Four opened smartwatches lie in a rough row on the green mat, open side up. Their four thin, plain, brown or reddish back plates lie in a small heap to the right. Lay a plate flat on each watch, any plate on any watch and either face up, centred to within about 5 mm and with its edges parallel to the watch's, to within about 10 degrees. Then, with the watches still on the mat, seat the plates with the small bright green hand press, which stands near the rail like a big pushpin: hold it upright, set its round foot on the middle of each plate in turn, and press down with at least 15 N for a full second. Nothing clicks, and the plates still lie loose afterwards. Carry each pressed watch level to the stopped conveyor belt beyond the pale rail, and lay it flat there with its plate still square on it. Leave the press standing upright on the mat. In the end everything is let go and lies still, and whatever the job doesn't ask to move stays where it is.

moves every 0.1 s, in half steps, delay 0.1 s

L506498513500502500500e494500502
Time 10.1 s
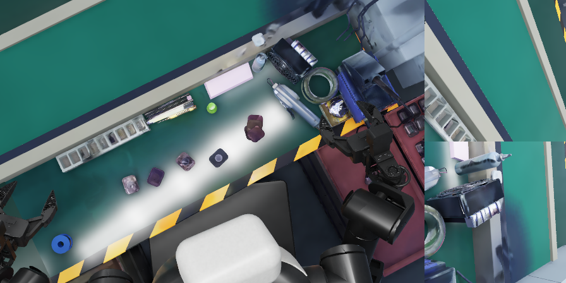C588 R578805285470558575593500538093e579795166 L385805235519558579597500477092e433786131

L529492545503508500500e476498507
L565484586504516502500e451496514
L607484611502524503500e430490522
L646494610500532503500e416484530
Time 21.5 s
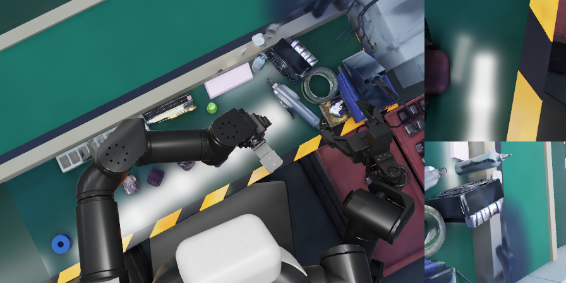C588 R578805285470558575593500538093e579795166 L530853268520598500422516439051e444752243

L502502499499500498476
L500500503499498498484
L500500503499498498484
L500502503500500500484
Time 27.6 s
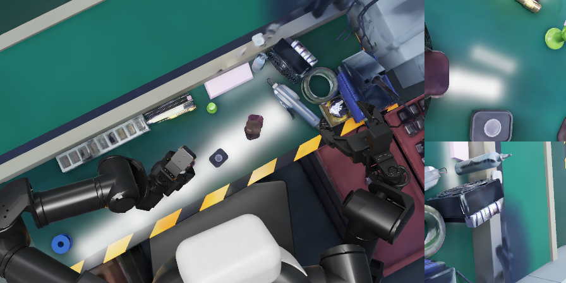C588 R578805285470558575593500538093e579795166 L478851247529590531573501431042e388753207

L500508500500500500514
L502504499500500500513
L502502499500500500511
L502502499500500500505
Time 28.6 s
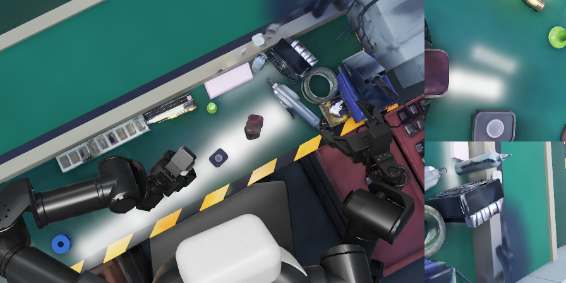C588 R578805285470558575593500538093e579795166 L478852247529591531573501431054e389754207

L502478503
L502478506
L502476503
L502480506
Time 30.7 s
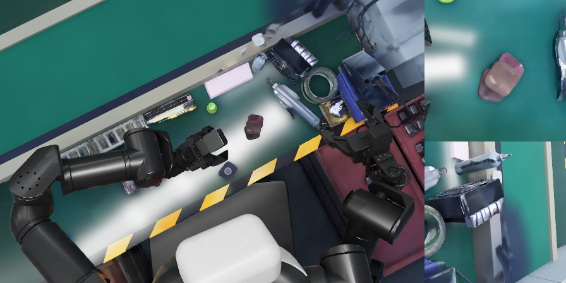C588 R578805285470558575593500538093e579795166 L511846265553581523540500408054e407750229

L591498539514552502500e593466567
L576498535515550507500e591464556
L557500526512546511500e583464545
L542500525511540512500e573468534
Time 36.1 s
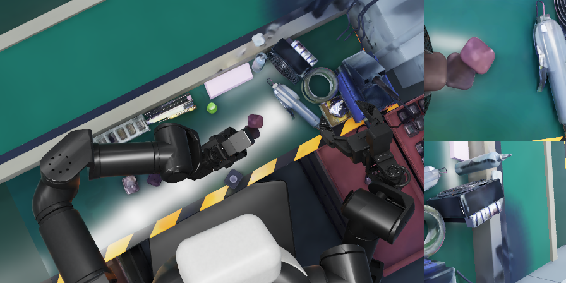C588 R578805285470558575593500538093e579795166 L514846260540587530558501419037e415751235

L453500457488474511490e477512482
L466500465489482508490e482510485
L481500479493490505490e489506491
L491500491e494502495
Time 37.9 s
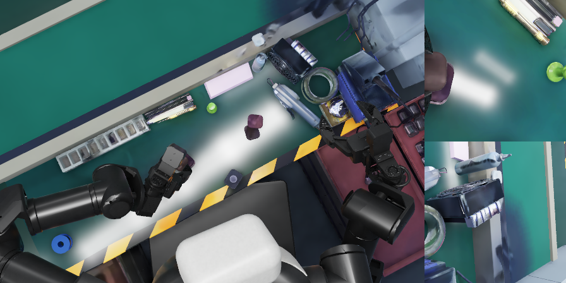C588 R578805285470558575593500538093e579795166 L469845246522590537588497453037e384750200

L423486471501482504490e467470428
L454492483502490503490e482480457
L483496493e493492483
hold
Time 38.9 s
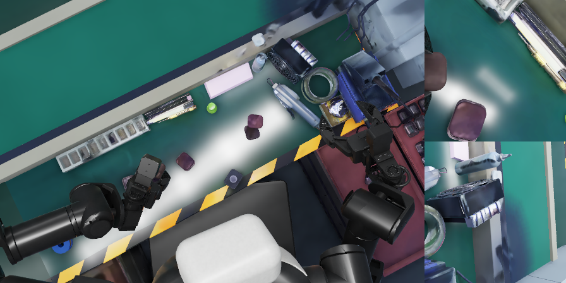C588 R578805285470558575593500538093e579795166 L458845240517590540592500460037e378745188

L496516483
L495516486
L492518489500502500490
L491522484
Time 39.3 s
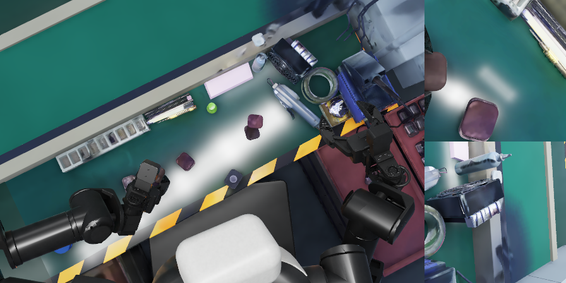C588 R578805285470558575593500538093e579795166 L458848238518590540591500460037e378746187

L493514490
L497514495
L497516500
L497514500
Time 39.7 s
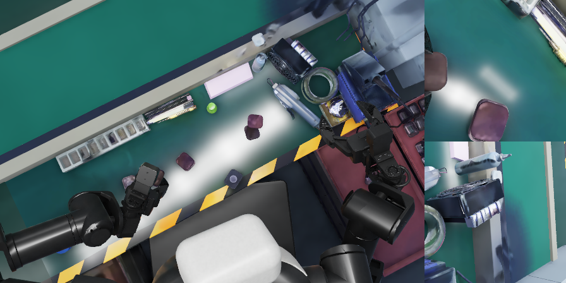C588 R578805285470558575593500538093e579795166 L456851236517590540592500460037e378746186

L502506499499500498518
L500502500500500500518
L500502500500500500515
L500502500500500500507
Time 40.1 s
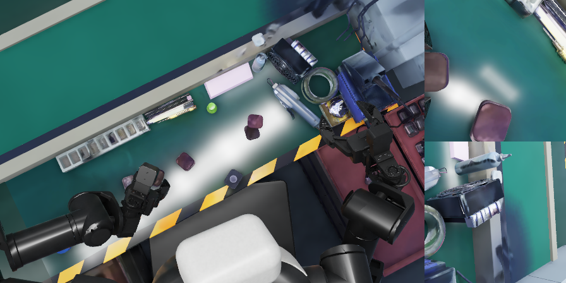C588 R578805285470558575593500538093e579795166 L456851236518590539592500460053e378747186

hold
hold
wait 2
L503488500
L504476502
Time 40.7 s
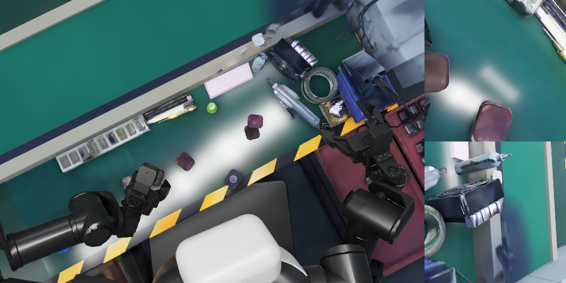C588 R578805285470558575593500538093e579795166 L457850236518590539592499460054e378746186

L503470505
L503470508
L506470508
L506474508
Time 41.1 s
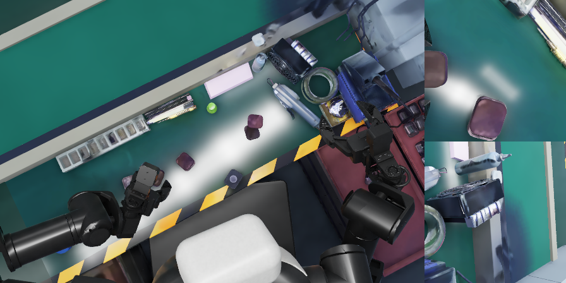C588 R578805285470558575593500538093e579795166 L458846236518591539592499460054e377745186

L503484508
L500492503
L498496501
L498496501
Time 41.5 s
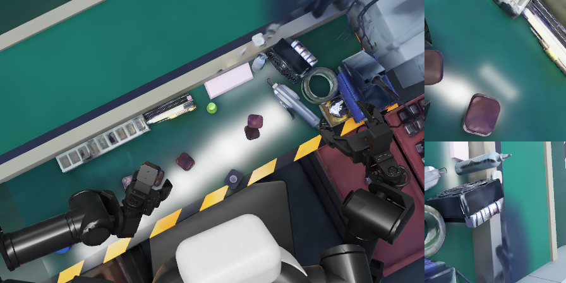C588 R578805285470558575593500538093e579795166 L458844237518590539592499460054e377744186

L498496501
L498496501
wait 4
L507500503500504500500e502502506
L530500508502512496500e506508515
L562498515505522489500e512516531
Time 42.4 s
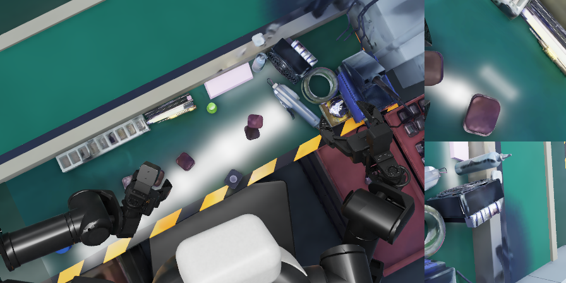C588 R578805285470558575593500538093e579795166 L462844238522589539589498454054e378746189

L587498520507532485500e518522546
L608498515509544484500e525524560
L625496508509554484500e534526574
L631494499507560485500e543524582
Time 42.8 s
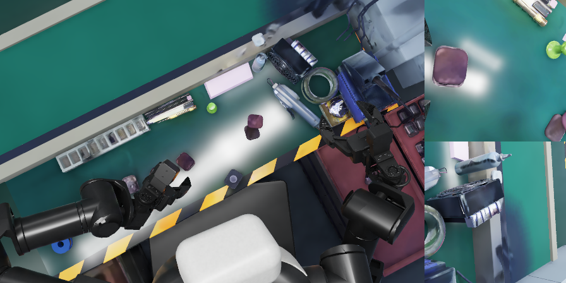C588 R578805285470558575593500538093e579795166 L484842240544584533569492428054e384749200

L630494490508566487500e553520590
L622498478510570493500e562514596
L607504469507572500500e570506597
L591508463506574505500e579498596
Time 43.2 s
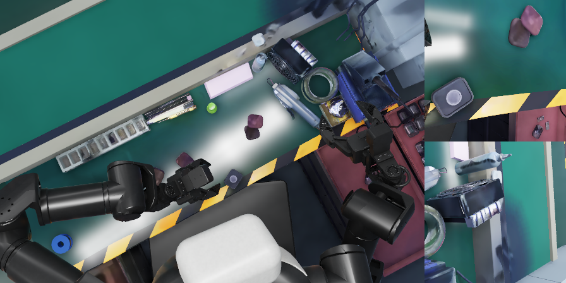C588 R578805285470558575593500538093e579795166 L508842235559580510525494403054e396751218

L569514469510574510500e584490592
L548518474510570518500e588482585
L527520483512564524500e591476578
L515518494511558526500e590470566
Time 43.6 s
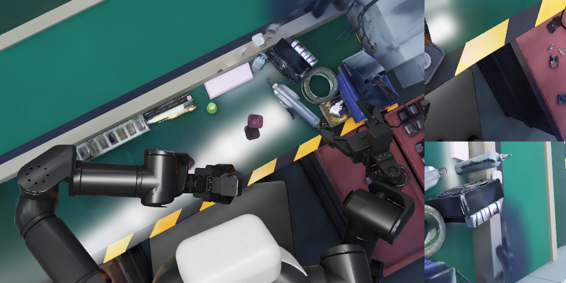C588 R578805285470558575593500538093e579795166 L516845230547587489477501403054e413748234

L502518503511552526500e586468557
L495514513511544526500e580468544
L488510518511536526500e570470534
L491506519510528522500e560476526
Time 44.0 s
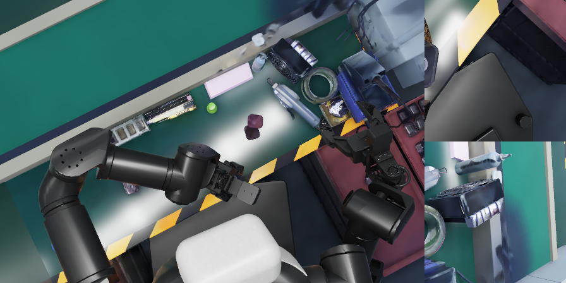C588 R578805285470558575593500538093e579795166 L515847231529594485452501413054e425743242

L493504515509518516500e544482518
L495504511505510511500e527490510
L496502505502504506500e512496504
hold
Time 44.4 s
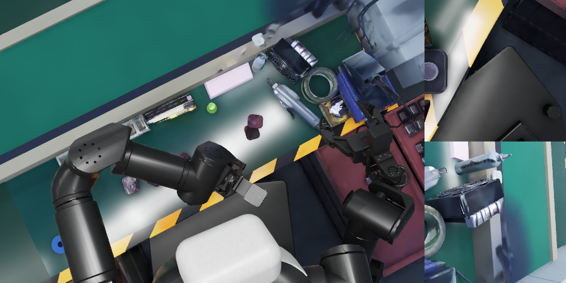C588 R578805285470558575593500538093e579795166 L514847233520597486444500417054e432741244

hold
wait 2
L500508500500500500510
L500514503500498500510
L500518500500498500508
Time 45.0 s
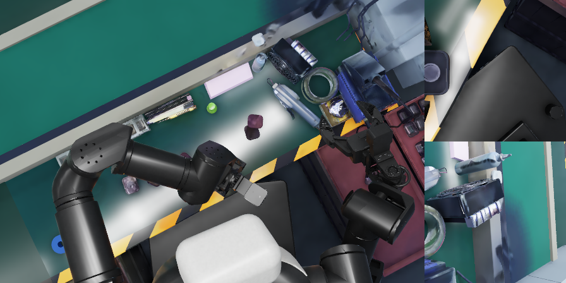C588 R578805285470558575593500538093e579795166 L514848234520597487445500417060e433741244

L502518499
L502520496
L502524499e494530492
L500524497e493532490
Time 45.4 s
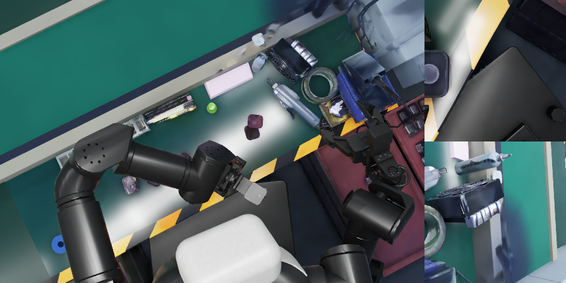C588 R578805285470558575593500538093e579795166 L514852234520597487444500417063e433744244

L499524496
L500514500499498498494
L499506498499498498494
L499502498500498500489
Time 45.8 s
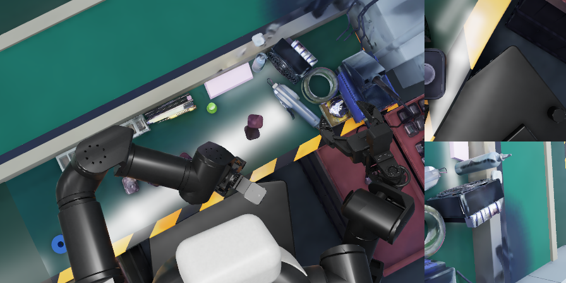C588 R578805285470558575593500538093e579795166 L514855234520597487445500416059e432747243

L499502498500500500489
L502500499500500500489
L503500498500500500489
L502500499500500500489
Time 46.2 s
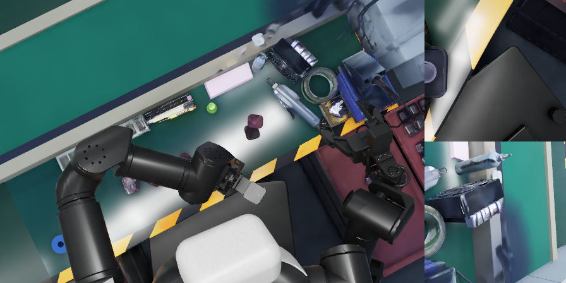C588 R578805285470558575593500538093e579795166 L514855234520597487446500416051e432747243

L502500499500500500494
L502500499500500500494
L498488501500500500494
L496478505500500500504
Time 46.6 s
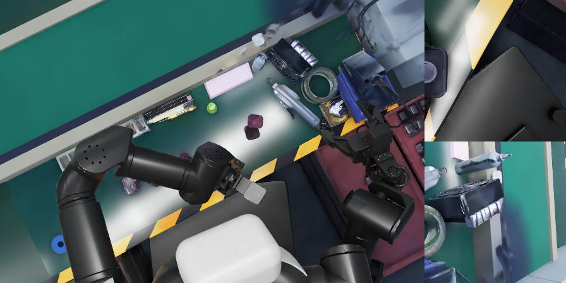C588 R578805285470558575593500538093e579795166 L514855234520597487446500416050e432747243

L497474510
L491484519
L486492525
L483496531
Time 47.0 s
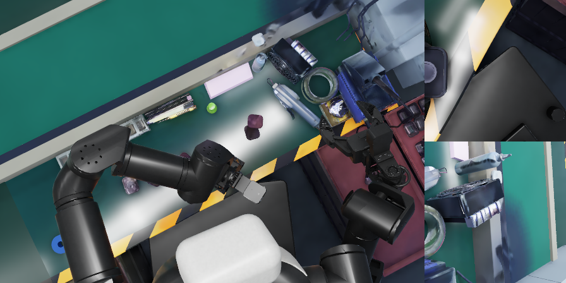C588 R578805285470558575593500538093e579795166 L513851236521597486445500416050e431745243

L480500534e478498493
L482500530e478500493
L484500526
L483498529
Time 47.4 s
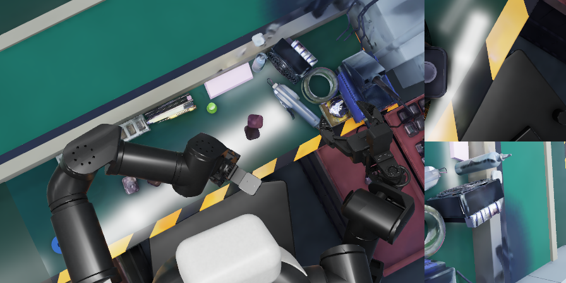C588 R578805285470558575593500538093e579795166 L510851241521597486445500416050e427744242

L480500534
L480500531
L483500524
L487508519
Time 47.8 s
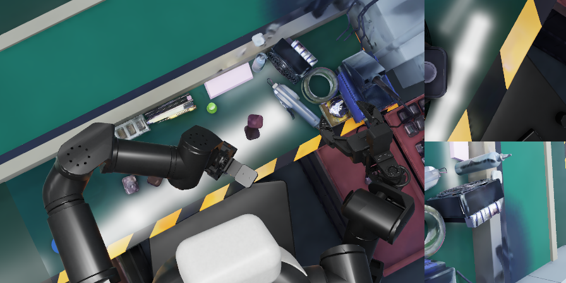C588 R578805285470558575593500538093e579795166 L507851246521597487445500416050e426743242

L487516516
L489516512
L492516506
L495516503
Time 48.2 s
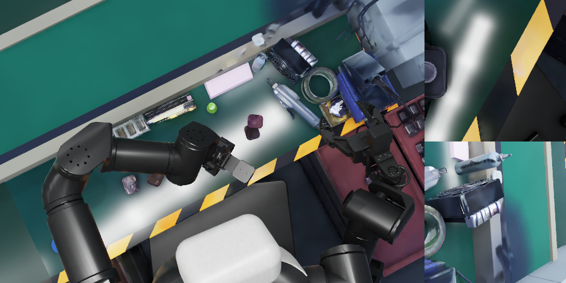C588 R578805285470558575593500538093e579795166 L506853248520597487446500416050e426743242

L496512501
L498506501
Le495508496
L498500501500500500514e495508496
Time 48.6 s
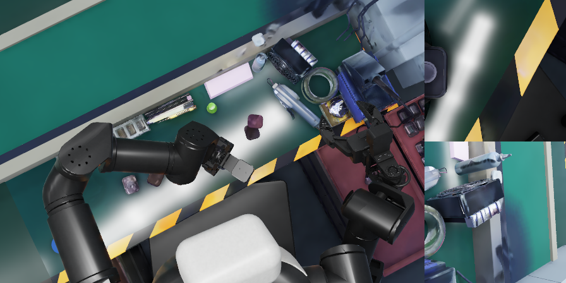C588 R578805285470558575593500538093e579795166 L506855248520597487445500416050e426744242

L498500501500500500514
L498500501500500500511
L498498501500500500505
hold
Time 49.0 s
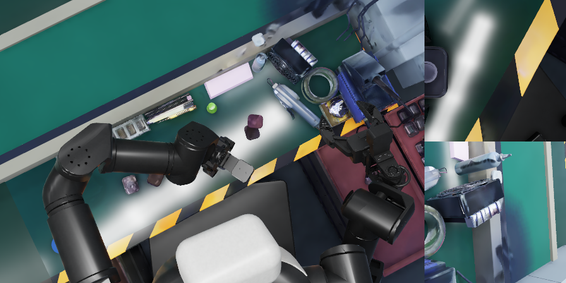C588 R578805285470558575593500538093e579795166 L506855248520597487446500416063e425744241

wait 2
L501488502
L501476502
L501476502
L503476505
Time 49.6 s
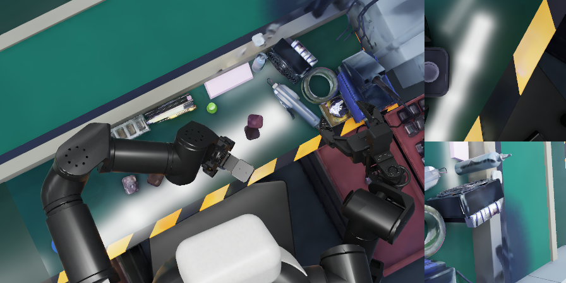C588 R578805285470558575593500538093e579795166 L506851248520597487445500416063e425743242

L505474507
L506480508
L502492503
hold
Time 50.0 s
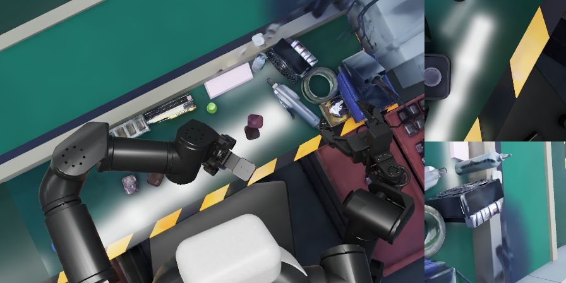C588 R578805285470558575593500538093e579795166 L507848249520597487445500416063e425742242

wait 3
L509500509499496498500e503504500
L532500531497486492500e512518499
L562498561494474485500e523534498
L585494582490462478500e532546497
